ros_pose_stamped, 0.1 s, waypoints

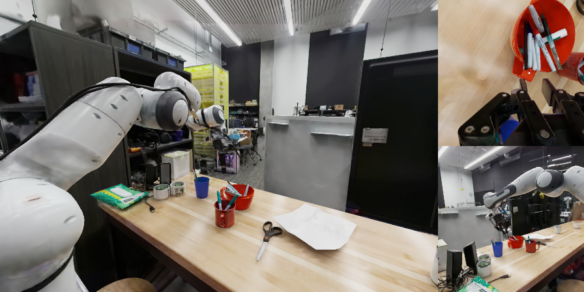R 687 38 149, -22 -31 -93, -79 -50 35, 29. Camera -35 -407 447, 82 54 -19, 55 -84 -1
pose: {position: {x: 0.6874, y: 0.0376, z: 0.1495}, orientation: {x: 0.865, y: -0.463, z: -0.025, w: 0.190}}
gripper: {position: 0.0287}

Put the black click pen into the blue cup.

pose: {position: {x: 0.6899, y: 0.0404, z: 0.1456}, orientation: {x: 0.863, y: -0.466, z: -0.033, w: 0.194}}
gripper: {position: 0.0276}
